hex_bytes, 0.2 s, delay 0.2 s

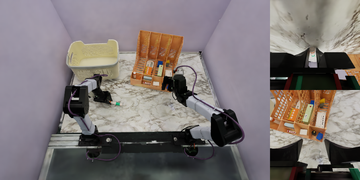R 241 822 531, -7 49 87, 100 9 3, 85. L -190 933 443, 20 98 -4, 23 -1 97, 25. Camera 944, 0 86 50, 100 0 0

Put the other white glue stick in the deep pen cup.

8008008008008008000007FA7FF7FF7FB7FC7FED94
